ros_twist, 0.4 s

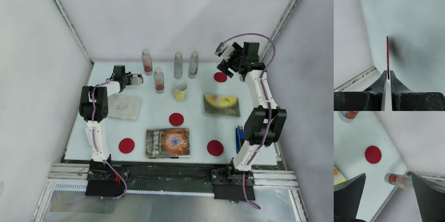R 523 -303 256, 80 29 -53, 60 -53 60, 87. L 592 322 55, 79 3 -62, -62 -4 -79, 6. Camera -175 -24 950, 50 5 -86, 4 -100 -3

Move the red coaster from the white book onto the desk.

right_twist: {linear: {x: 0.000, y: 0.000, z: 0.000}, angular: {x: 0.00, y: 0.00, z: 0.00}}
right_gripper: {position: 0.087}
left_twist: {linear: {x: -0.008, y: -0.001, z: -0.029}, angular: {x: 0.00, y: -0.01, z: 0.00}}
left_gripper: {position: 0.005}
